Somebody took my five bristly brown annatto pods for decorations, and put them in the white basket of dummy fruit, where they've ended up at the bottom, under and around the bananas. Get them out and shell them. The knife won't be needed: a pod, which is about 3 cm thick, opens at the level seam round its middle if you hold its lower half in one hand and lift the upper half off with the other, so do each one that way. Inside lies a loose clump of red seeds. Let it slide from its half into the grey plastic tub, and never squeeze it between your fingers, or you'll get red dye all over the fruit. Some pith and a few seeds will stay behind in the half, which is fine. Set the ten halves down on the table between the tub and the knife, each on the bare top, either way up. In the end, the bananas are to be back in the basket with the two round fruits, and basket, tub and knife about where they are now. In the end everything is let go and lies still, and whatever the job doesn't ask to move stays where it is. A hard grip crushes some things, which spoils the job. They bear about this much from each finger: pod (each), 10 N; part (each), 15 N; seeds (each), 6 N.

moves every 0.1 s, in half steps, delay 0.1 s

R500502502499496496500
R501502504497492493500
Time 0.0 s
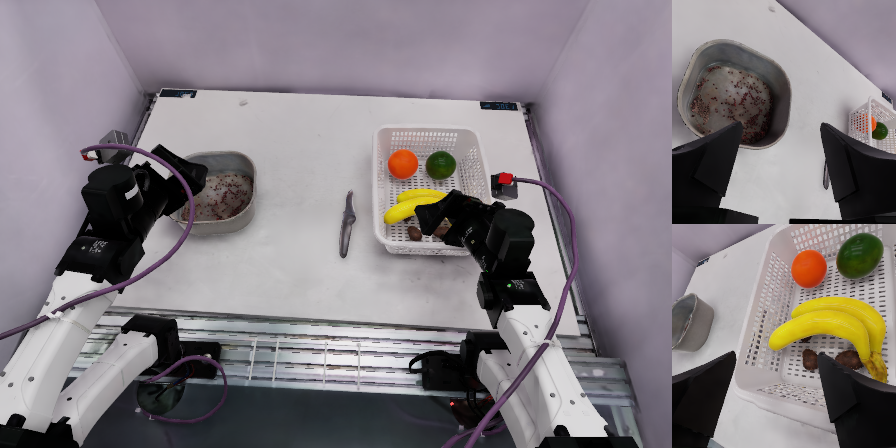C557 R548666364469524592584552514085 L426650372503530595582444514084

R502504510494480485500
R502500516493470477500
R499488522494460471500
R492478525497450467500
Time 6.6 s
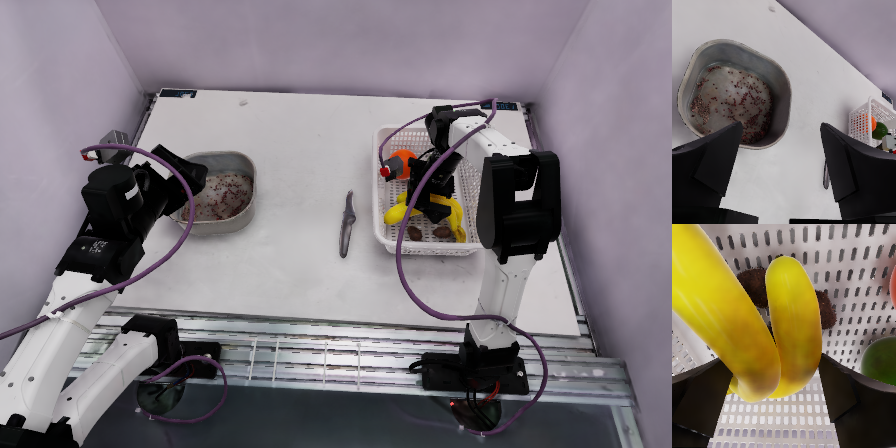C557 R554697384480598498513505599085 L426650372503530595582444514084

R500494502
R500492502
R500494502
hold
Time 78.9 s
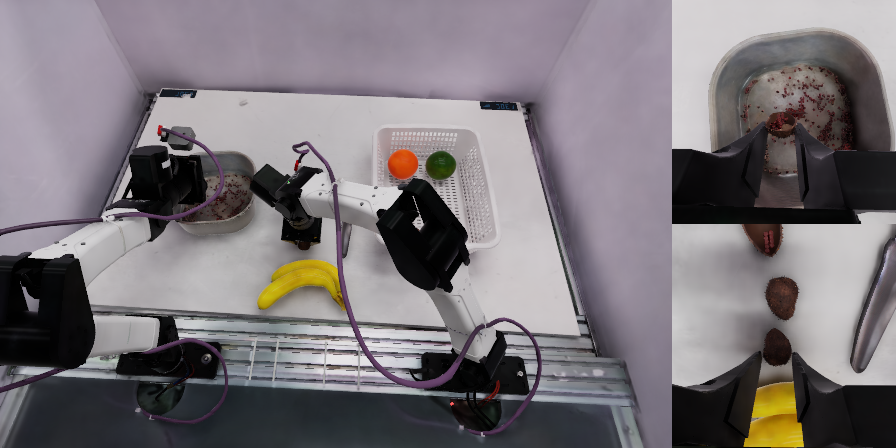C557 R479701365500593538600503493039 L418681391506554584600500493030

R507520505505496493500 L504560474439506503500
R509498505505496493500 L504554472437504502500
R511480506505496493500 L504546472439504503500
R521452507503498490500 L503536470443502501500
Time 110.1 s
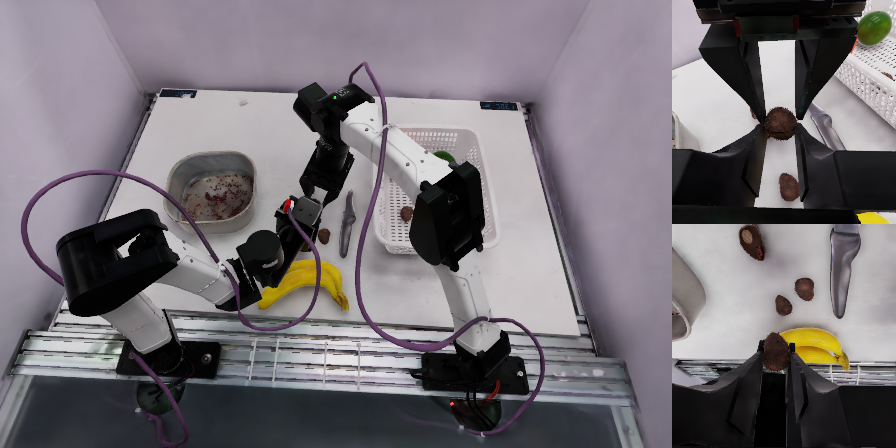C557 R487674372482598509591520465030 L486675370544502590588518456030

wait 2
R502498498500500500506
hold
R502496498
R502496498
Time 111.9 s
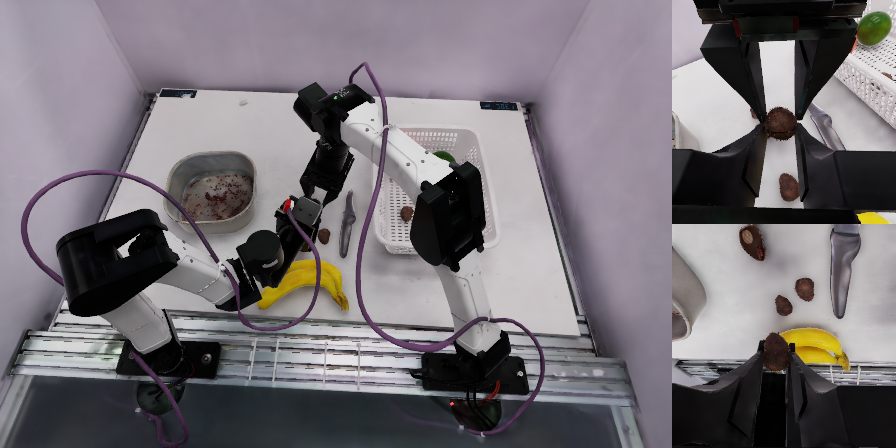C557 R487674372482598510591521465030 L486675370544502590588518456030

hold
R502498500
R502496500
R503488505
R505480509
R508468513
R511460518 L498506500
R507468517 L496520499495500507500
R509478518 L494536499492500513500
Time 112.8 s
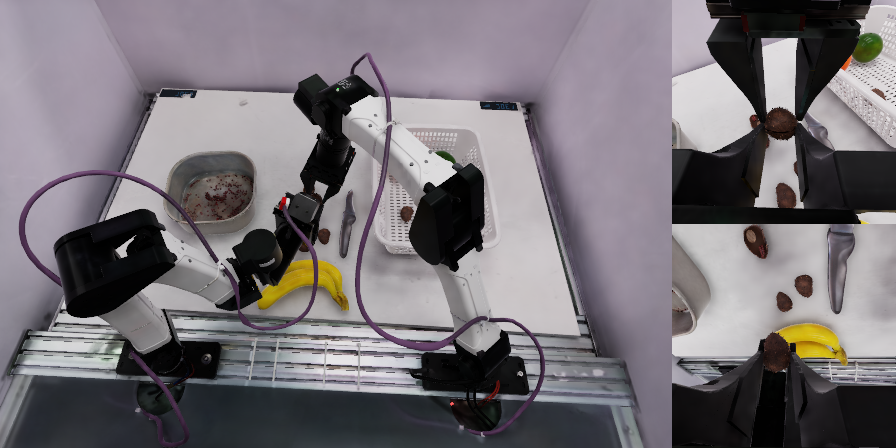C557 R488668373482598511592520465030 L487670370545495589589514456029

R506490515 L492542497492500515500
R502504510 L494532497494500511500
R499516508 L496524497495500507500
R494518511 L496518497
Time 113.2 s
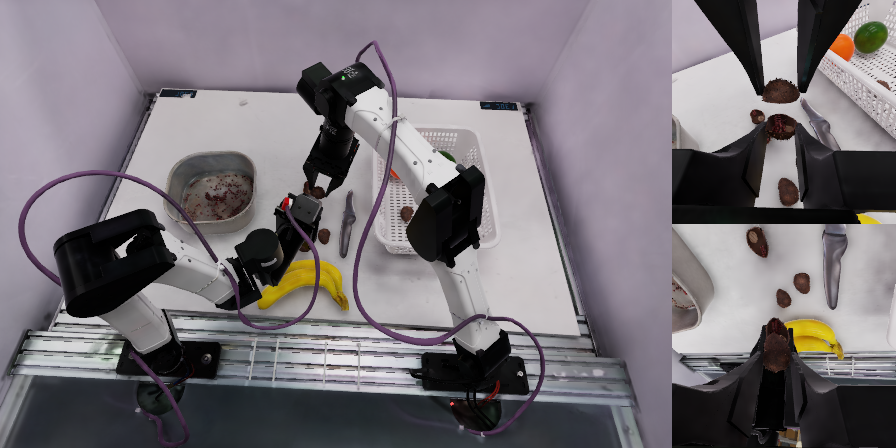C557 R490664373483598511592520465030 L487673370545500589588517456029

R494518513 L498508498
R492518513
R492514513
R492504511
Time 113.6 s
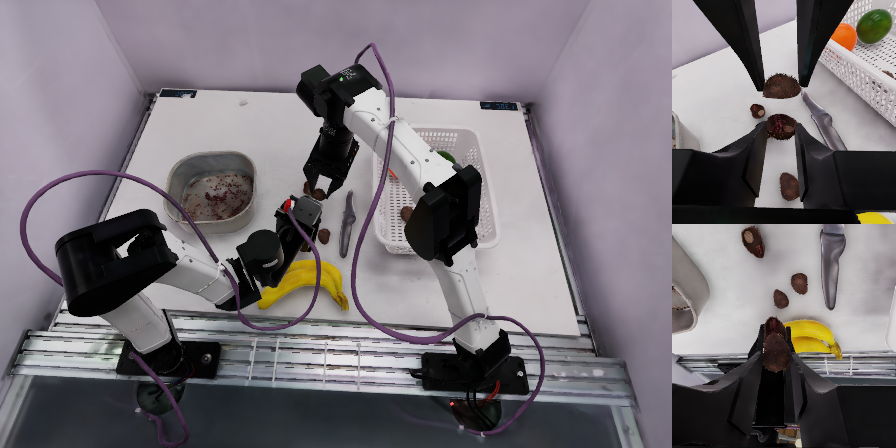C557 R490667374484598509592518465030 L486675370545502589588519456029

R495494507
R495492505
R498494502
R498496502
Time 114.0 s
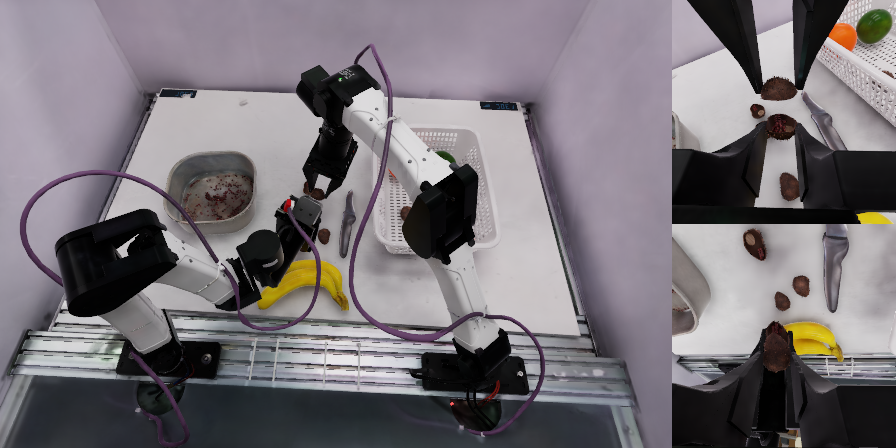C557 R490667374483598509592519465030 L486675370545502589588519456029

R498496502
R498496502
R498496502
R498496502
R500496502
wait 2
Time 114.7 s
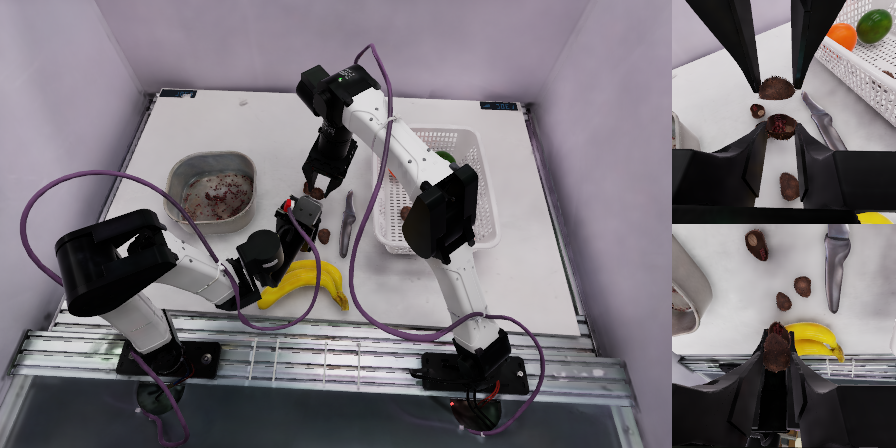C557 R489667375482598509592520465030 L486675370545502589588519456029

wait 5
L493500503
L483500505
L477500507500500502500
L481498507
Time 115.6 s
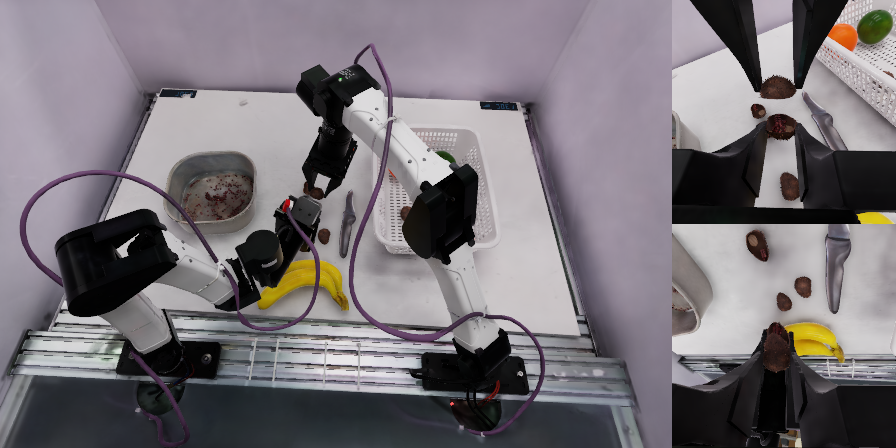C557 R489667375482598509592520466030 L484676371544503590588519457029

L491490503
L500486500
L500488498
L500488500
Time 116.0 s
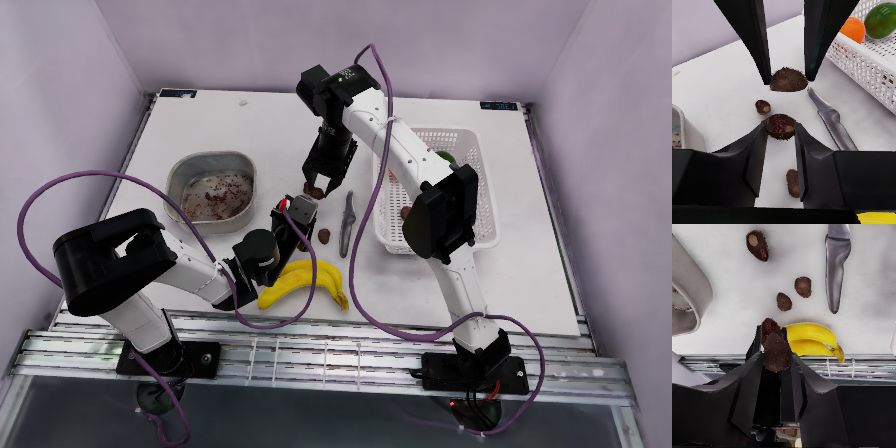C557 R489667375482598509592520466030 L483677371543504590588519457029

L498488500
L498488500
L498494500
hold
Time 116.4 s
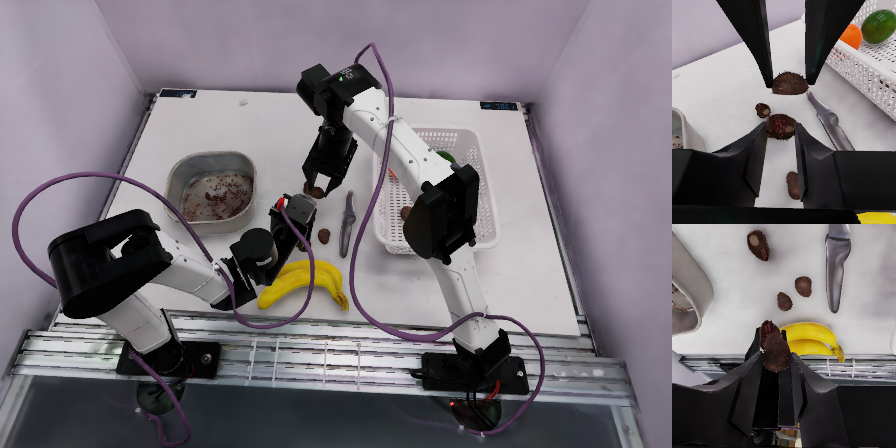C557 R489666375482598510592520466030 L484674371544502590588518456029

L500506500
L500508500
L500508500
L500506502
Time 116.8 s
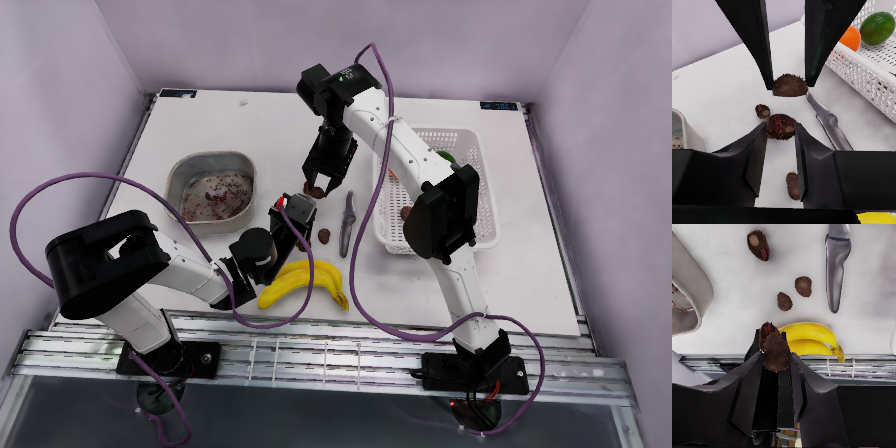C557 R489666375482598510592520466030 L484674371545502589588518456029

L500504502
hold
hold
hold
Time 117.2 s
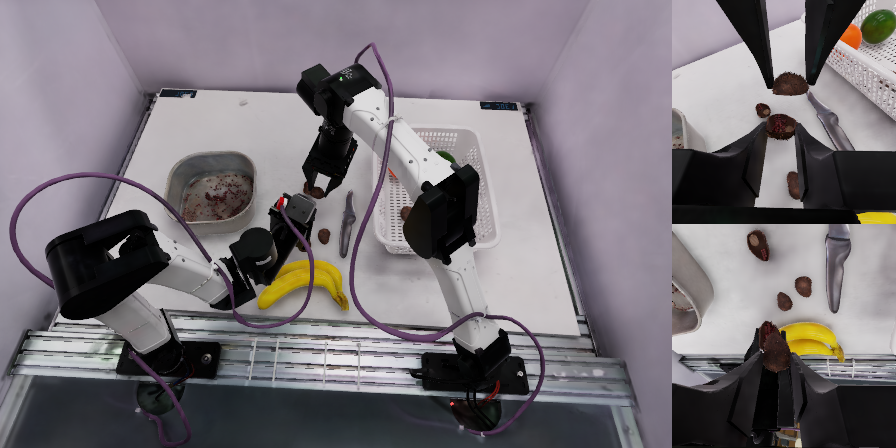C557 R489666375482598510592520466030 L483675371545502589588518456029

hold
L491502503
L481502507
L453502515498494498500
L432498520497488493500
R498508500500500498500 L418488522494480487500
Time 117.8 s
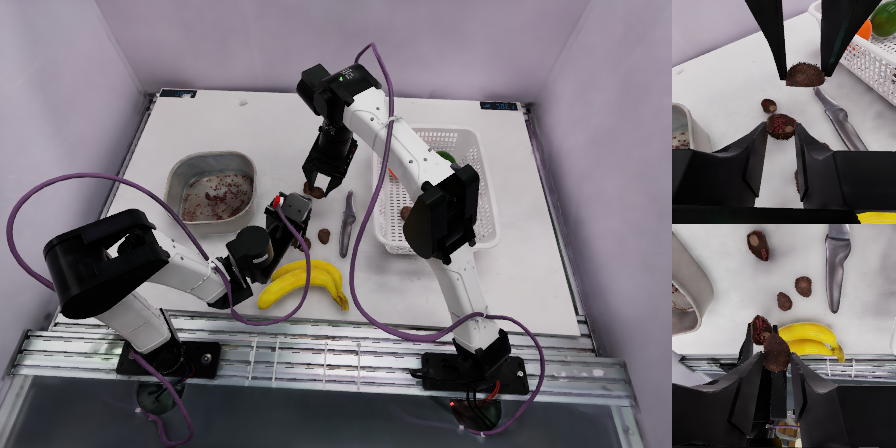C557 R489666375482598510592520466030 L479677373542504591589519458029

R496512501503498496500 L416484521493472481500
R494514501505498497500 L437488517493476481500
R485530508513494492500 L431500518489472482500
R479546515522490487500 L420508520487466482500
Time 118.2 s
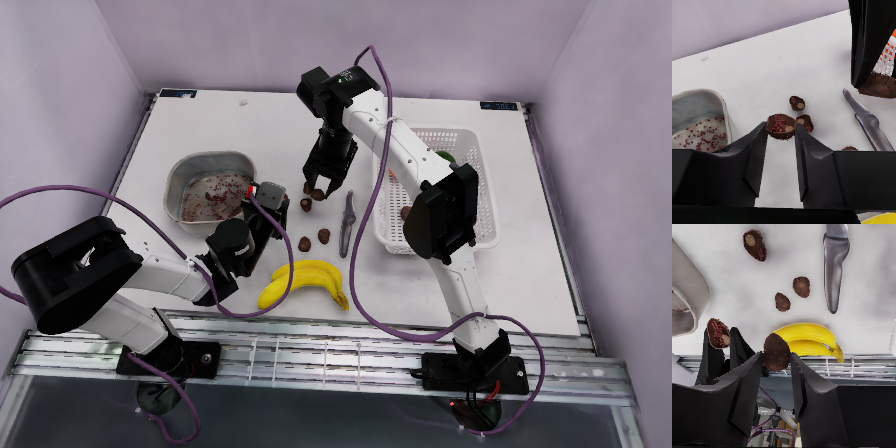C557 R490669375483598508592518465030 L467675377531504595594512469029

R475544516524488488500 L422506518486468484500
R465552519533482485500 L418506518482470485500
R460558526537480483500 L416512519477476488500
R463556529537482483500 L423512516475480490500
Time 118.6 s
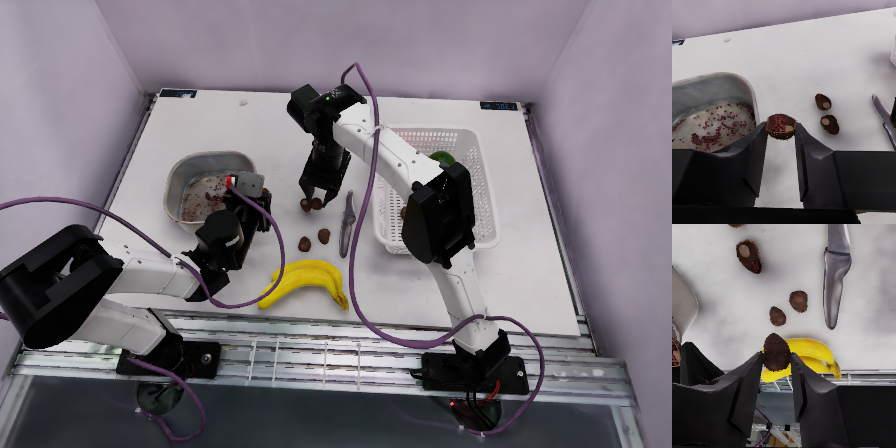C557 R488677375490598514595514471030 L455675380518508598598506482029

R463560533539482484500 L427516517468488495500
R466566535541482482500 L436520519462498498500
R471566532539482482500 L442516521464502498500
R473568530542482480500 L442520519458506498500
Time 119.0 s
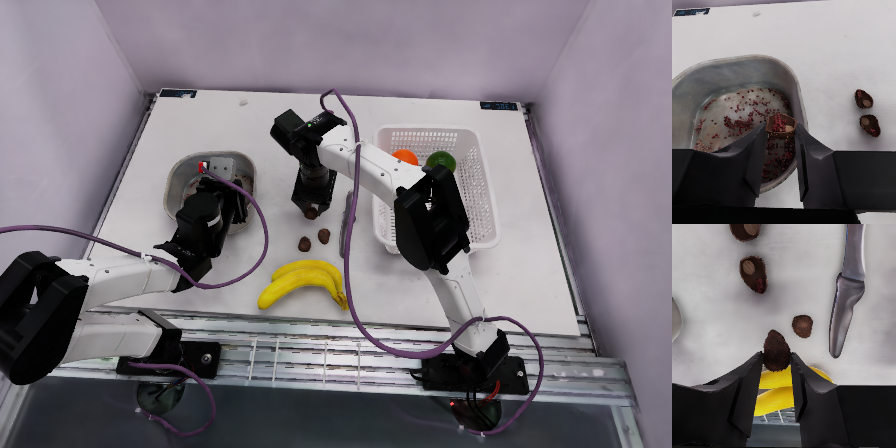C557 R484688376496597526598509481030 L440676384507521598600503493029

R471568532543480482500 L445528514452510499500
R477556531537484483500 L460522510458510498500
R479546529532488489500 L475524504456510499500
R481538531529490492500 L490536498451512501500
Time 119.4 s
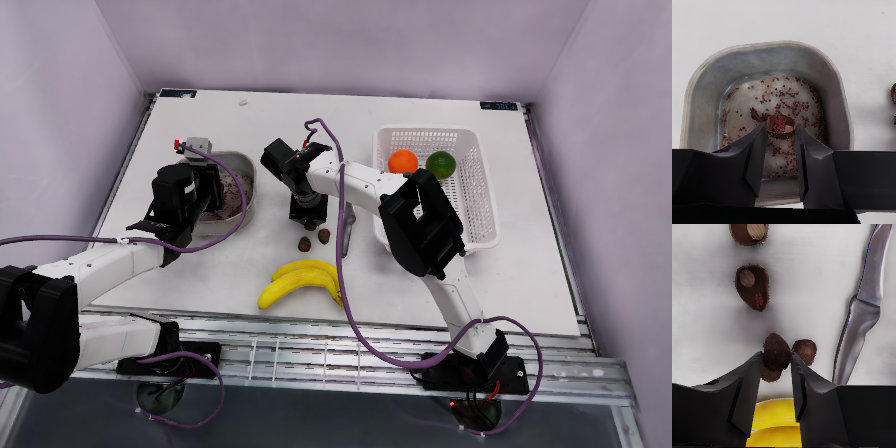C557 R482698377501593538600502491030 L428678388505539592600500495029

R488542523521494493500 L499548496443510503500
R490536515515496492500 L497550493441506505500
R486522514513498496518 L504550486440506507500
R488518510511498496518 L504548484438504507500
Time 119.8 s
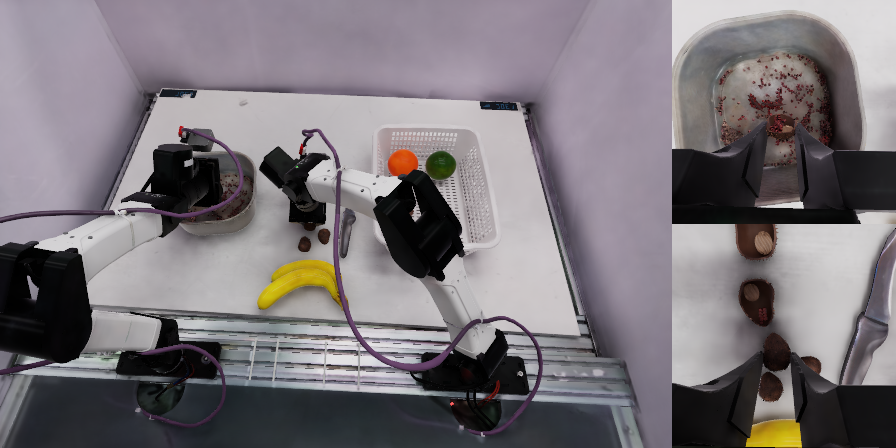C557 R481702379501589545600502493033 L428685389507564576600499491029

R493506507507498493514 L501540482438504507500
R497492504505498493500 L499534482438502507500
R506464503505498493500 L497526477443502505500
R514436504505498493500 L498520475445502506500
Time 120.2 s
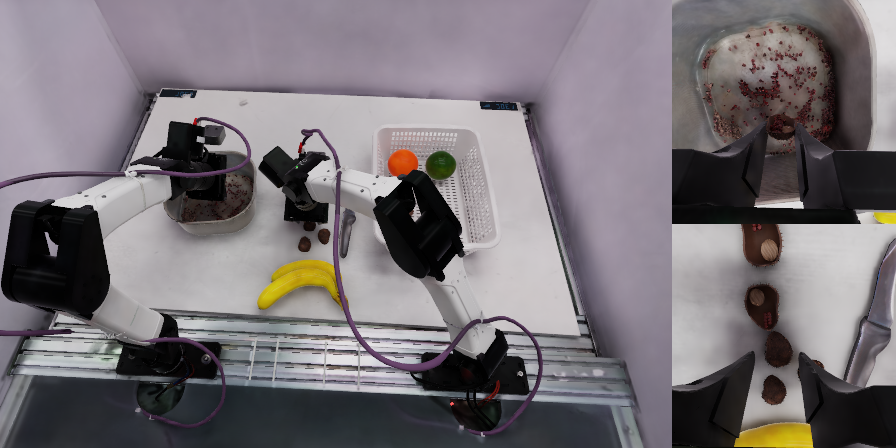C557 R481702379501589545600502494046 L428690389506583556600499490029

R515422508507498493500 L498516473453500505500
R524402514509498497500 L498512473457500505500
R536394516509498497500 L498510473459500504500
R548394515507498497500 L497508477459500504500
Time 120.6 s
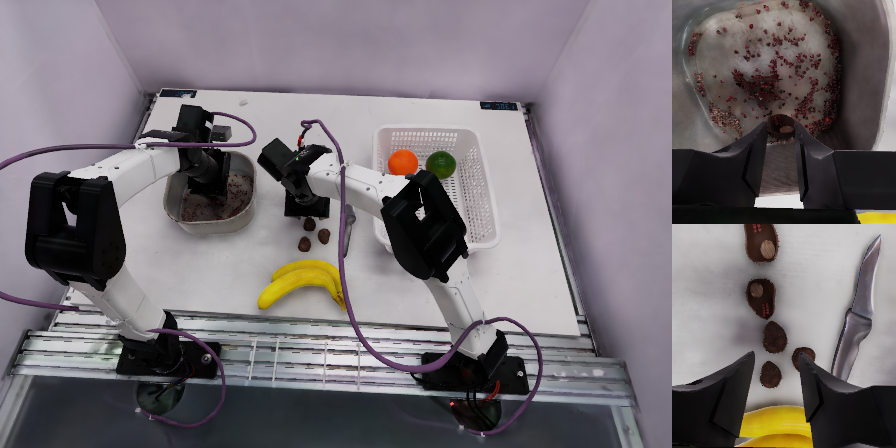C557 R483694379501589545600501495046 L428691388504592540600500490029

R540418514505500495500 L497506481467500503500
R541430512 L497504479471500504500
R535446507 L497502477475500502500
R538450506 L498500484479500503500
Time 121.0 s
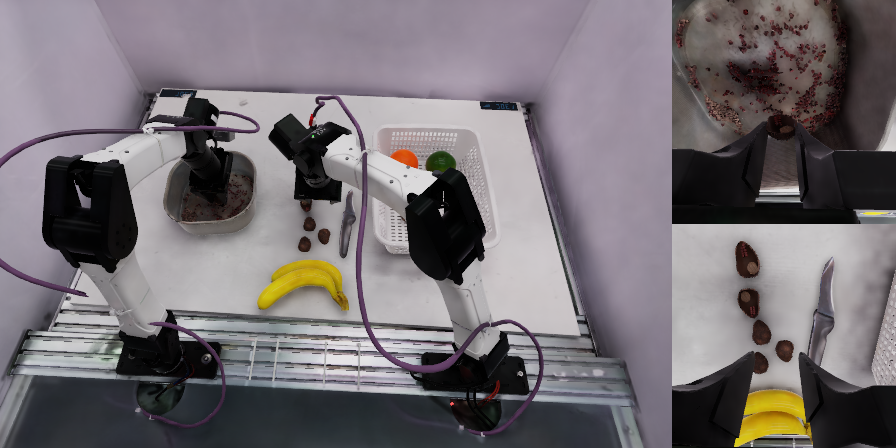C557 R490682381502588547600501494046 L428693387503597525600500490029

R531448507 L500500488484500502500
R527448508 L500500488484500502500
R519454509 L500498490488500500500
R513460506 L499498492490500500500
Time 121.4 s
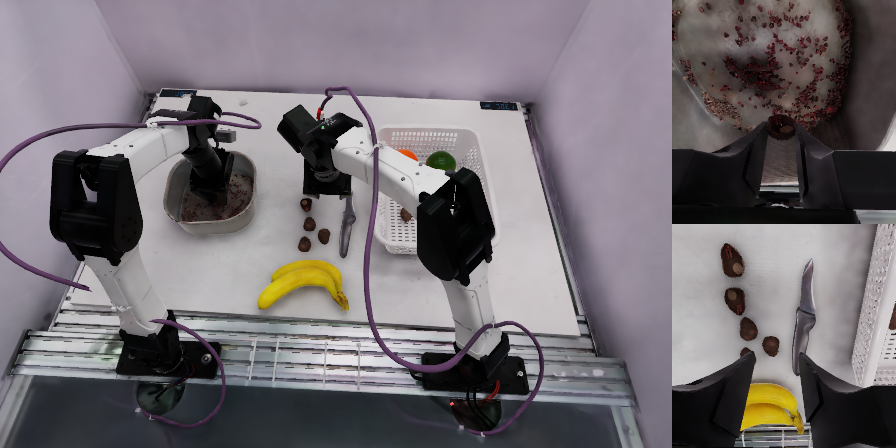C557 R495677382504588547600499494046 L428693386502598520600500490029

R507466505 L499498492492500501500
R507468505 L499498494492500501500
R507466507 L501498496494500501500
R509464507 L501498496
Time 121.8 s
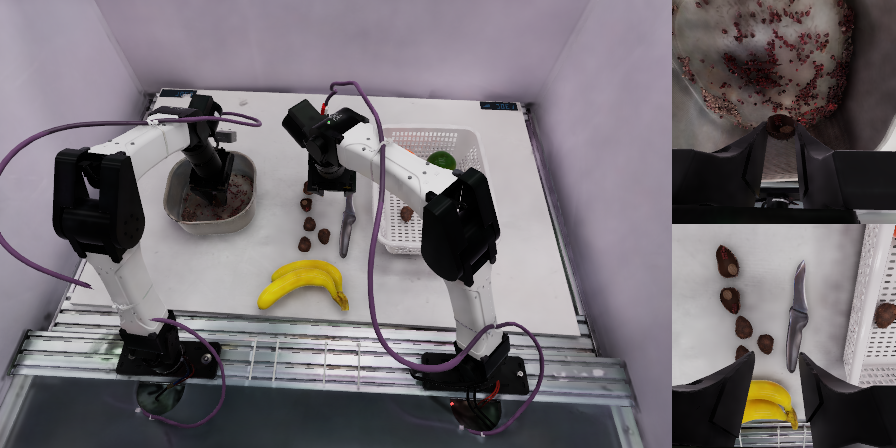C557 R497676382504589546600498495046 L428693386502598517600500490029

R505464507506498503500
R503468507506498503500
R497474506
R497480506
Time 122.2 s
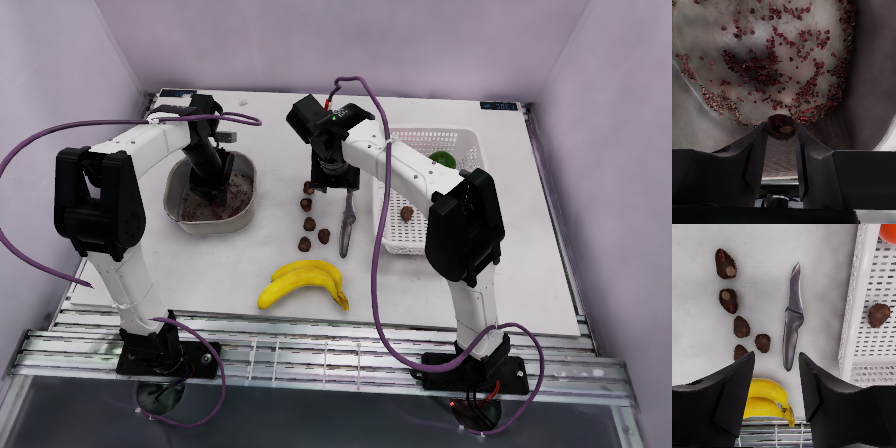C557 R498673382503588547600499495046 L428693385502599516600500490029

R497484506
R497484506
R495484505
R497488506
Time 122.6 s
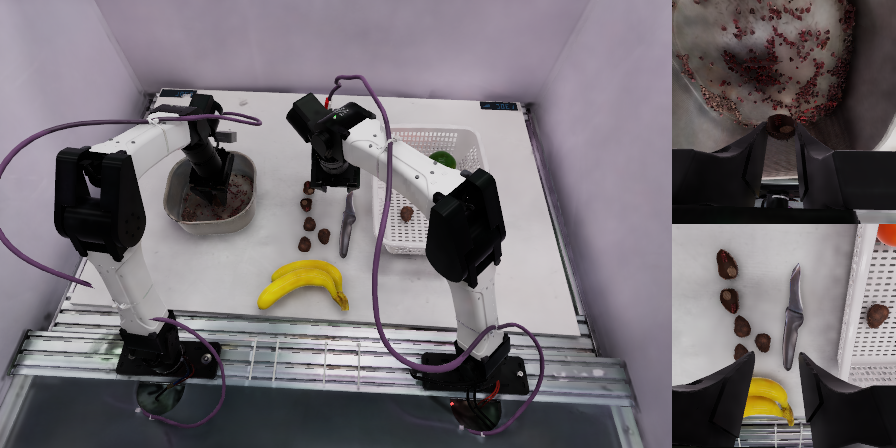C557 R498672382503588547600499495046 L428693385502599516600500490029

R500494502
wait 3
R510502498498506500500 L504488499504502499500
R519500497498512500500 L506476499510502498500
R540500492498524502500 L517448496523502497500
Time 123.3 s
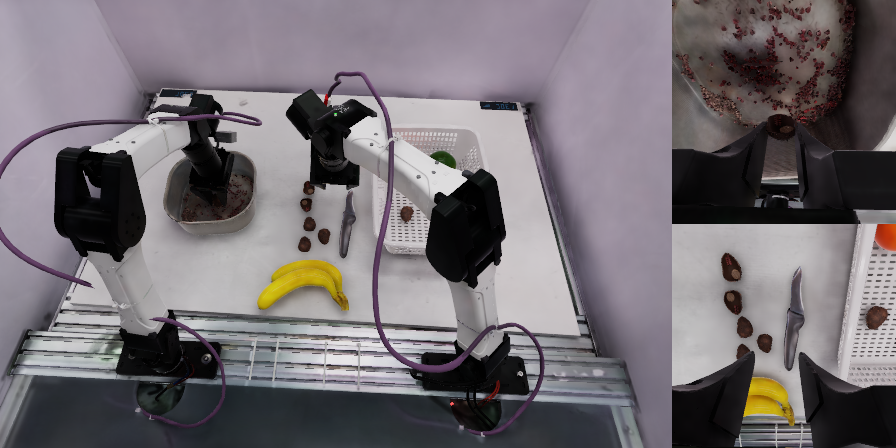C557 R498671383503588548600500495046 L428693385502599516600500490029

R557498486500536502500 L527420494535502495500
R553502486500532502500 L527422494535504495500
R561508483498538500500 L541422494541502494500
R567514484496542497500 L548436491543500495500
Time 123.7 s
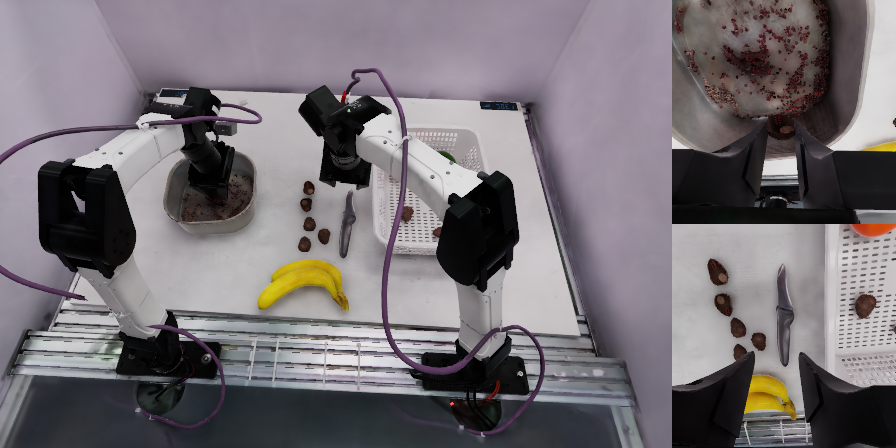C557 R504668382505588547599503484046 L431683385505596527599499488029

R563520485497540495500 L544458489535500495500
R571520483497544493500 L558464489539498494500
R573516483497546493500 L567468496546496493500
R568516482497542493500 L561480497543494495500
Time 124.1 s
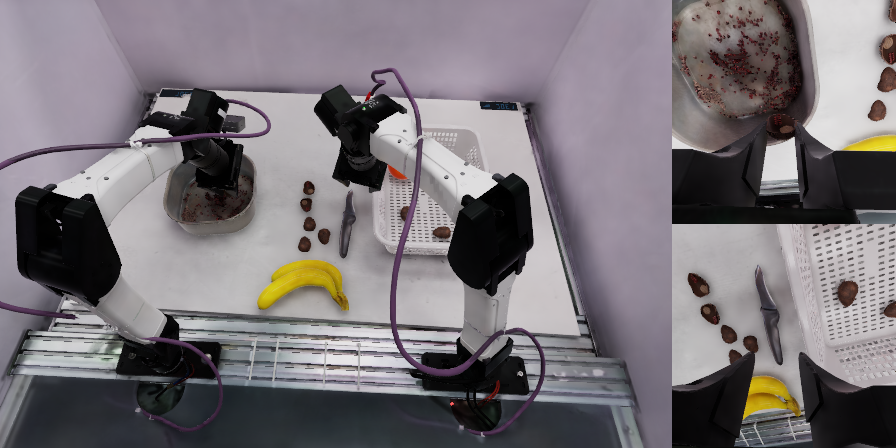C557 R512668380512589545594504467046 L440677381509591541599498484029

R571514483497544493500 L573486497546496493500
R574516481497546493500 L572488505550492491500
R570518480495542493500 L566492506548492491500
R576518477495546493500 L570500507552492490500
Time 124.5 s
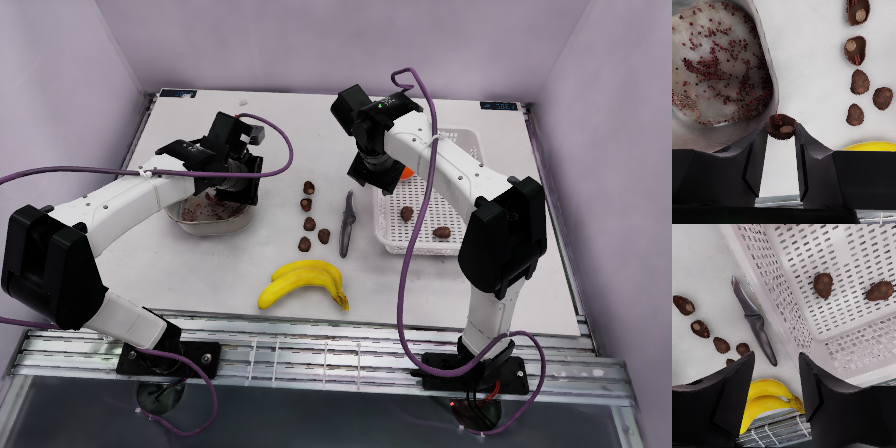C557 R522668378520589541585505448046 L453679376512582556598500479029

R583518476495548493500 L567504512559490487500
R570518476495542493500 L550502516552490488500
R574520477495544493500 L544514519551490486500
R574522477495546493500 L534520529551488484500
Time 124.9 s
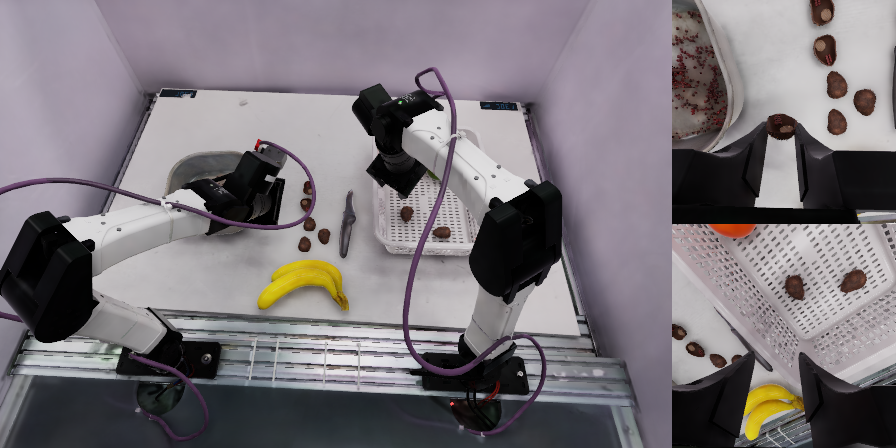C557 R531667377526590535573505432046 L463685373515572568597503476029

R566526478493540491500 L522520528545488485500
R572534477493544491500 L519534523537492485500
R575544475493548493500 L516540527530492486500
R581558470493554493500 L511542524524492488500
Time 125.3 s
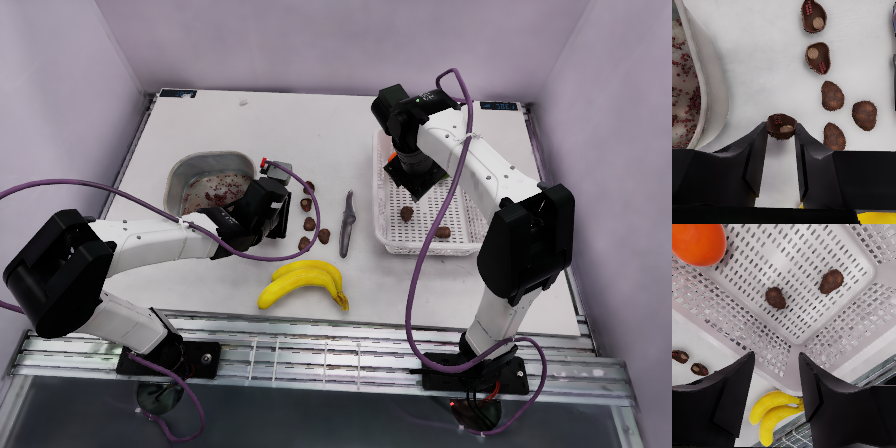C557 R539668375531590529561505421046 L464693374515563576598503478029

R585562473493558493500 L507538519520494491500
R581564476495560493500 L507518519518494489500
R576566479497560495500 L507506517518494489500
R572570481497560495500 L502502512515494492514
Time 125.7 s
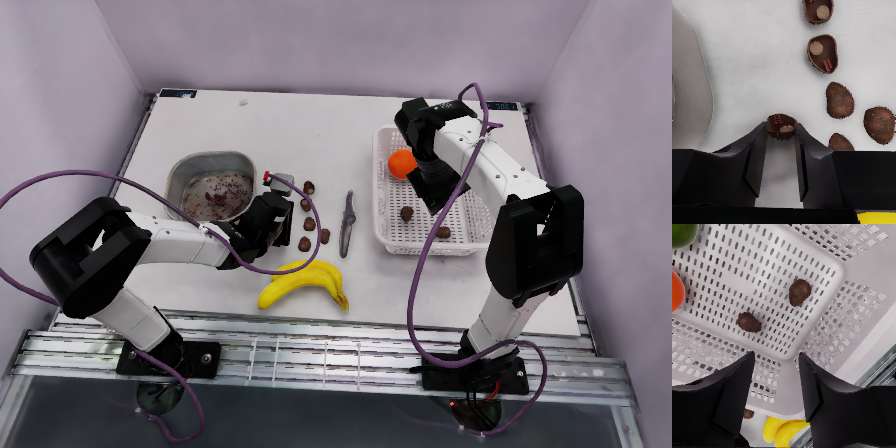C557 R550675371537591517538501408046 L465701375515560579598502479029

R568572482499560496500 L497506506511494494514
R551576486499558496500 L493500503509496497511
R538586488496556497500 L495492503509496497500
R526582490496548497500 L494466497513496496500
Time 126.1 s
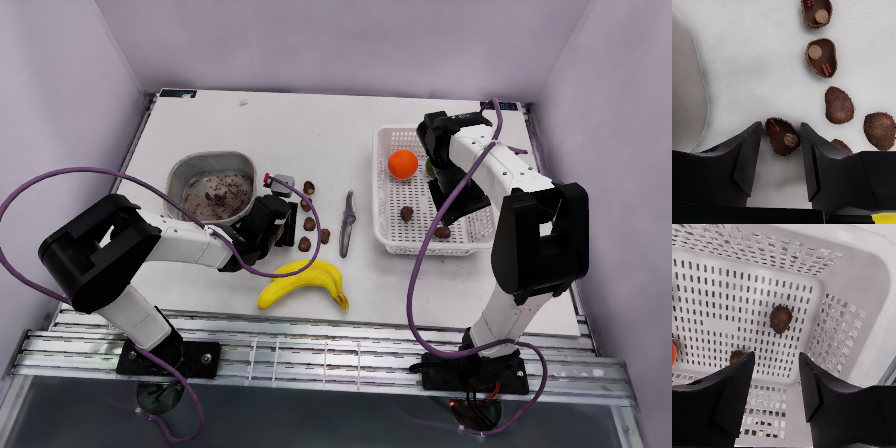C557 R560683369540591506511502401046 L466703376516558580598501480043

R518582489492540497500 L493446491515496494500
R510566487492528499500 L493428483519496495500
R504550486492518499500 L487424478521494495500
R502540486490512498500 L482440475519494497500
